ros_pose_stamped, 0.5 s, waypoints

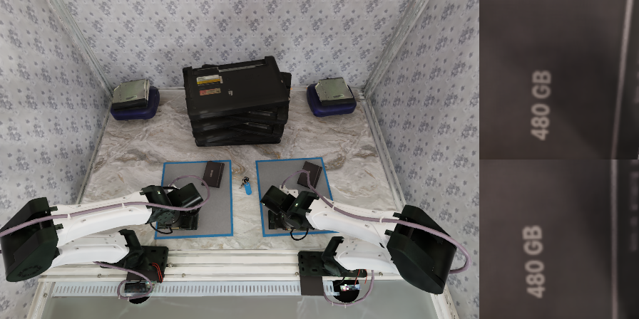R 127 -171 19, 20 -1 -98, 3 -100 1, 67. L 110 174 26, 12 0 -99, 2 -100 1, 67. Camera -121 -32 853, 50 2 -87, 3 -100 -1
right_pose: {position: {x: 0.1271, y: -0.1714, z: 0.0189}, orientation: {x: 0.995, y: 0.014, z: 0.099, w: 0.004}}
right_gripper: {position: 0.0673}
left_pose: {position: {x: 0.1103, y: 0.1741, z: 0.0264}, orientation: {x: 0.998, y: 0.009, z: 0.059, w: 0.002}}
left_gripper: {position: 0.0673}

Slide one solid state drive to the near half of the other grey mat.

right_pose: {position: {x: 0.1230, y: -0.1745, z: 0.0203}, orientation: {x: 0.995, y: -0.001, z: 0.098, w: 0.002}}
right_gripper: {position: 0.0797}
left_pose: {position: {x: 0.1024, y: 0.1832, z: 0.0223}, orientation: {x: 0.999, y: 0.017, z: 0.048, w: -0.007}}
left_gripper: {position: 0.0794}
